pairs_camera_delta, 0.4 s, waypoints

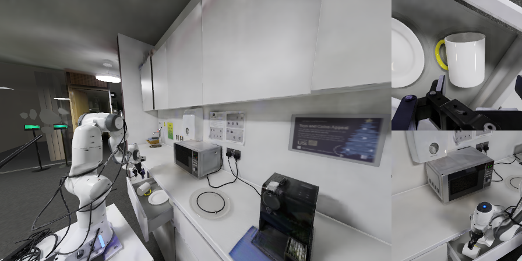R -531 451 1093, 9 97 21, -90 -1 43, 87. Camera 562, -1 -99 -14

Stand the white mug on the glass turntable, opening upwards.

position x=-1 y=+18 z=+16 rotation rx=-0.1 ry=-3.1 rz=+2.2 grip=+1
